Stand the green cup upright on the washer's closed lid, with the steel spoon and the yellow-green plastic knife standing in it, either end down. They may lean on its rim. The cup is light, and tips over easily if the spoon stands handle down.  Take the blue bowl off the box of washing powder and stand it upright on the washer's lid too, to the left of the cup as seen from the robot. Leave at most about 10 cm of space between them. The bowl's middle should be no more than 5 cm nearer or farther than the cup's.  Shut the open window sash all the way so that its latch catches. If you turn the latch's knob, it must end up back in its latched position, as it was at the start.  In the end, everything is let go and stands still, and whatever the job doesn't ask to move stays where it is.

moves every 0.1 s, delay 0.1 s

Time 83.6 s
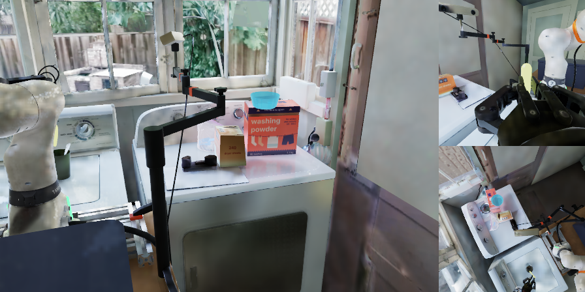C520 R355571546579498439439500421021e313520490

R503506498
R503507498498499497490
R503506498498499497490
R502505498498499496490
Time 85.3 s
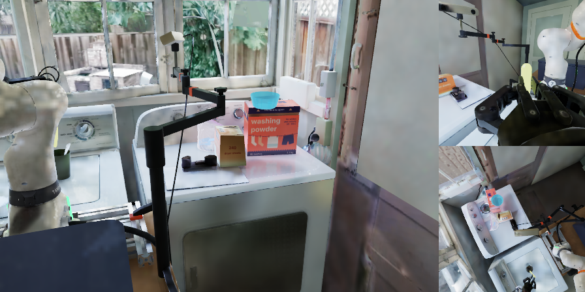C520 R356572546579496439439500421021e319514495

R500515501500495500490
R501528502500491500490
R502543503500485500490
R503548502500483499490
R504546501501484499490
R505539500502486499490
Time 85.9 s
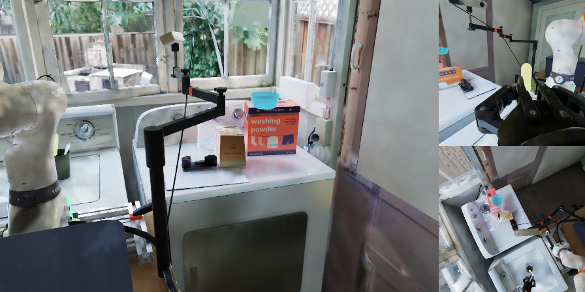C520 R355582547586497449449498414021e316516493

R506531501502488499490
R507525501502491500490
R506521501503492500490
R506518501503493500490
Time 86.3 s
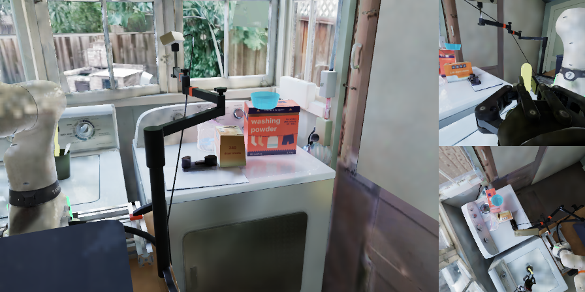C520 R355591547591495458458498409021e313520490

R505516500503494500490
R505515499502494500490
R504515499502495501490
R504516499502495501490
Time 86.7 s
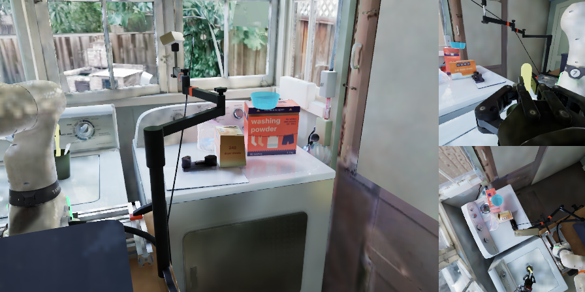C520 R356594548593496462462498407021e312520490

R504513499503495500490
R504510499503496500490
R504508499503497500490
R504507499502498500490
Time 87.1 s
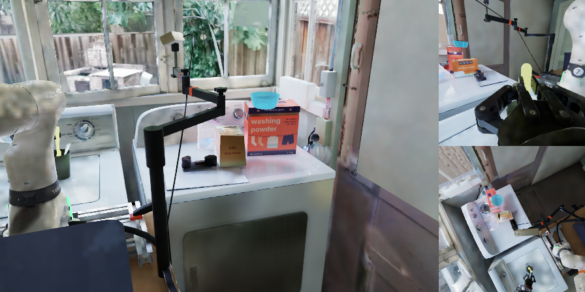C520 R356596548594496465465498406021e312521489

R504506499502498501490
R504506499502498501490
R504505499
R502503498
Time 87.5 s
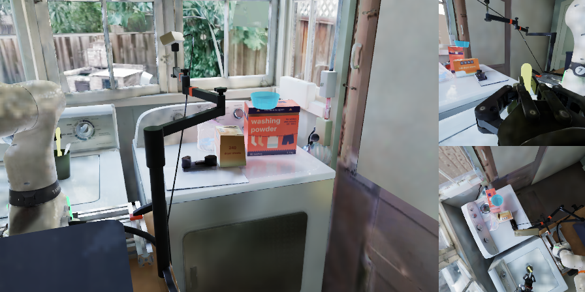C520 R357597548594496466466499406021e312521489

R501501498
hold
R500499499500500501525
R500499499500500501525
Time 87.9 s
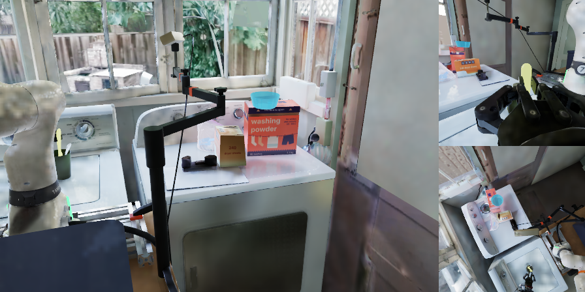C520 R357598548594496467467500406021e312521489

R500499500500501501525
R500499500500501500516
R500500501500501500507
hold
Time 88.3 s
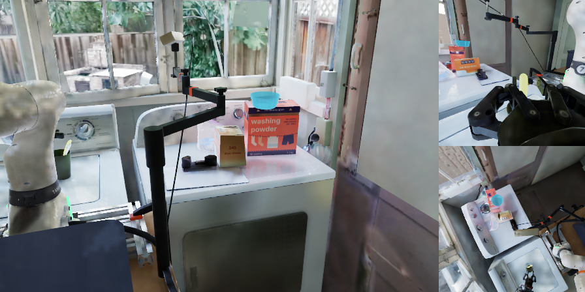C520 R357598547594497467467499406046e312520489

hold
hold
hold
hold
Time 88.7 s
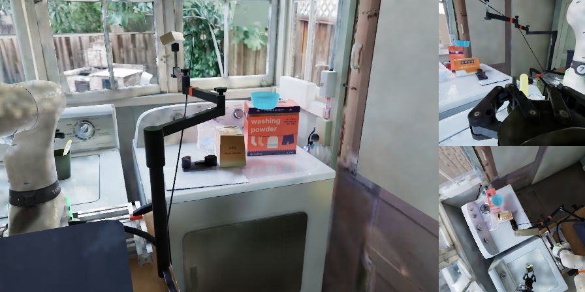C520 R357598547594497466466499406046e312520489

hold
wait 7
R492489505501501501500
R484478510502502503500
R499475515503504506500
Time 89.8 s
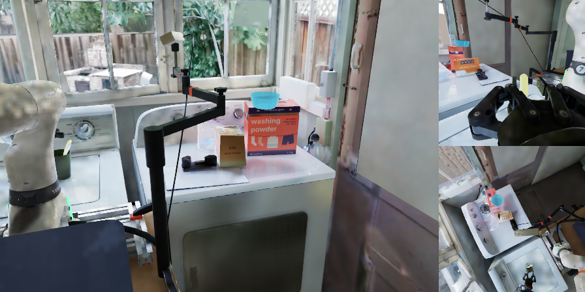C520 R356597548594497466466500406046e313519489

R517476517504506510500
R535479516503508512500
R535486511502507512500
R539490509502506513500
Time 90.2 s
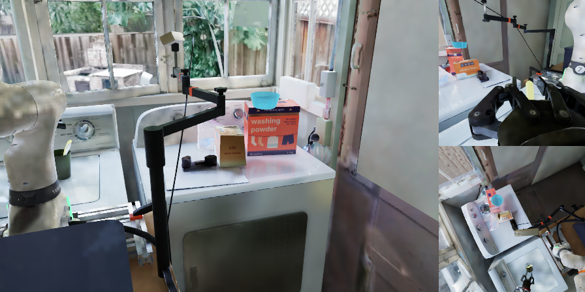C520 R359590553592504461461503408046e316516492

R541493506502505513500
R544494506502504514500
R537495503501503512500
R538495504501503512500
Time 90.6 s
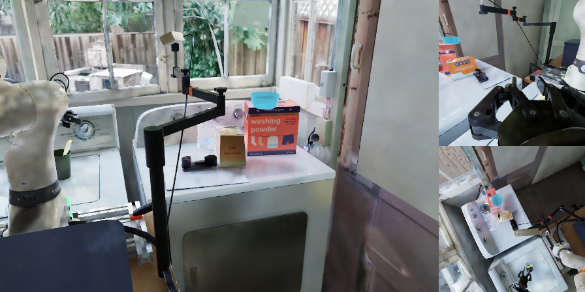C520 R371587557588513454454503411046e322509495

R540494505502503513500
R544494508502503513500
R537494506502502512500
R539494506502502512500
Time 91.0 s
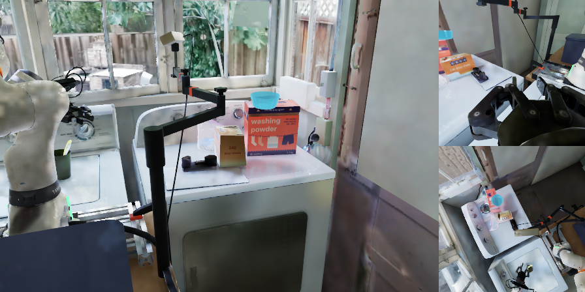C520 R382585560584522450448502415046e327504498

R540494507502501512500
R543493509503501512500
R536494507502500511500
R538494508502501511500
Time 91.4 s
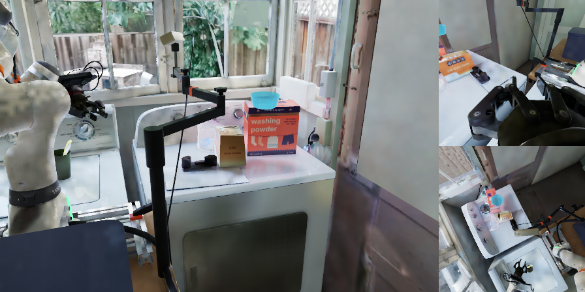C520 R394583563579530447444501417046e333499500

R539494509503501512500
R543493511503501512500
R536494508503500510500
R537494509503500510500
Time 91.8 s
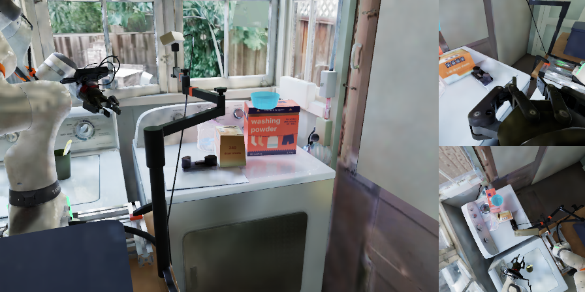C520 R405581566574538444440500420046e340496503

R537494511503500511500
R541493513504500511500
R534494512503499510500
R535493513504500510500
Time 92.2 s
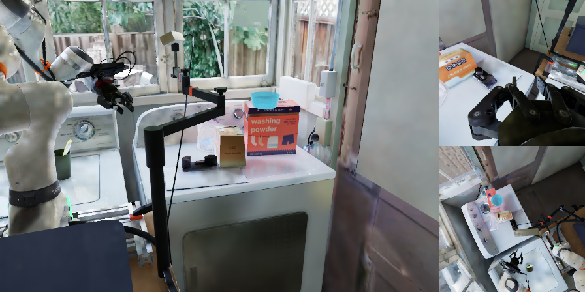C520 R417579568569545443437498423046e346494505

R535493514504500510500
R539493517504500511500
R531495515504500510500
R532495515504500511500
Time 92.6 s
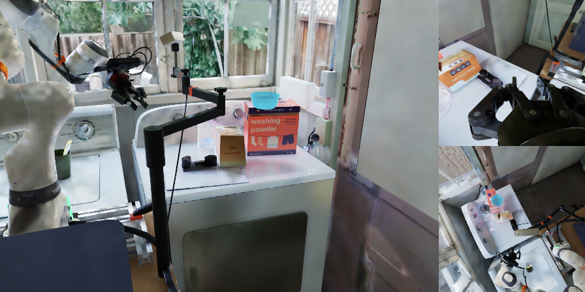C520 R429576571564551442434497425046e352493508

R533495516505500511500
R537495518506500511500
R530496516505500510500
R532495517505500509500
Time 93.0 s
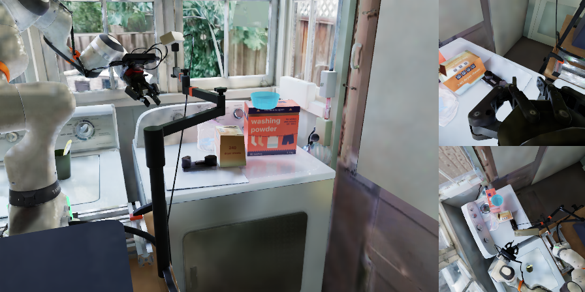C520 R440574574558557443432496427046e358493511

R534495518504500509500
R538496521505499508500
R532498519504499507500
R534499520503498506500
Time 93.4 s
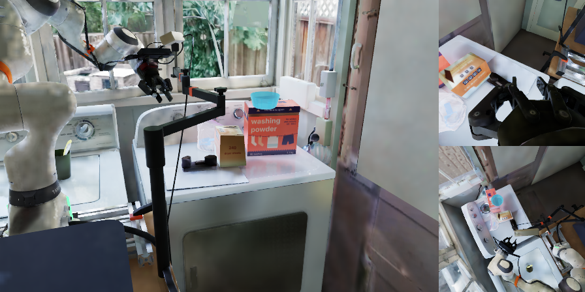C520 R452571576552564443430495429046e365493513

R536499521503498505500
R540499523504498505500
R534500521503497505500
R536499520503497504500
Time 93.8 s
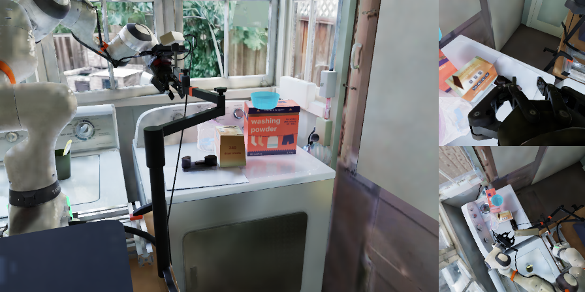C520 R463569579549567444428495431046e371496517

R538498521503497503500
R541498522503496503500
R534499520503496502500
R537499520503496501500
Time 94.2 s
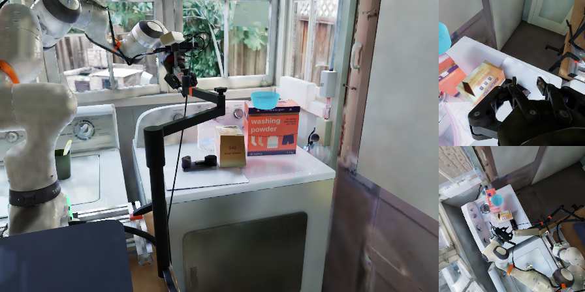C520 R474567581547570446427495432046e378500520

R539498520503495500500
R543497521503495500500
R536499519502495500500
R538499519502494499500
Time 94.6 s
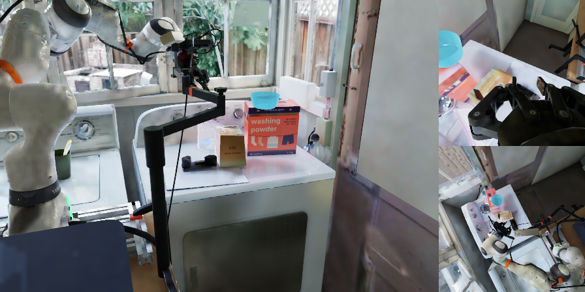C520 R486565583547571448427498432046e385503523

R540499520502493498500
R544498520502493497500
R536499519502494497500
R539499518502493496500
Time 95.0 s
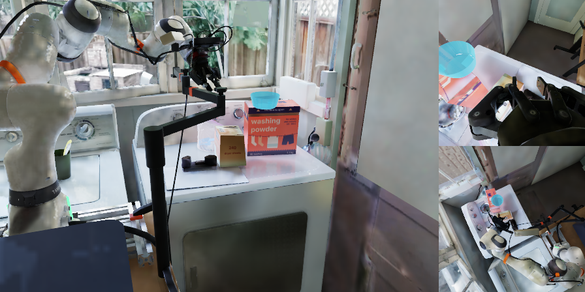C520 R498563585550570449427502431046e392508525

R541498518502492494500
R545497518501491493500
R537497515500492494500
R540496513500492492500
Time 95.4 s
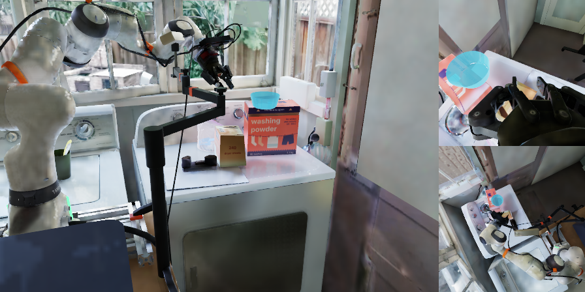C520 R510563586555569452429508430046e398512526

R543494513499491490500
R545493513499490488500
R540493511498491489500
R535496510498492490500
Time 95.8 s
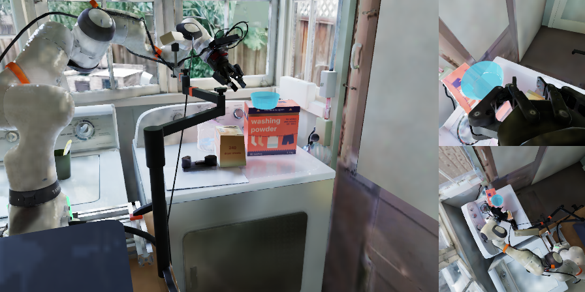C520 R522562587562565456433515427046e402515526

R529498511498493491500
R525499511499493492500
R522500511499494493500
R518499511499494494500
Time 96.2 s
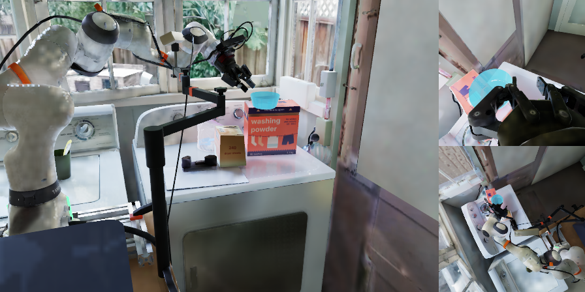C520 R531562586567561458436519425046e405518526

R516498510499495494500
R514498511499495494500
R513498511499495494500
R512498511499495495500
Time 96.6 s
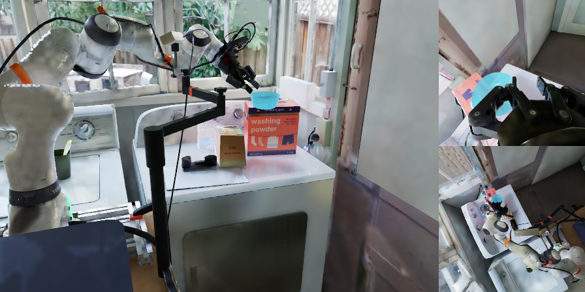C520 R535563586569560459437521425046e407519526

R512498511499495495500
R509497510498495495500
R506496510498496496500
R504496511498496496500
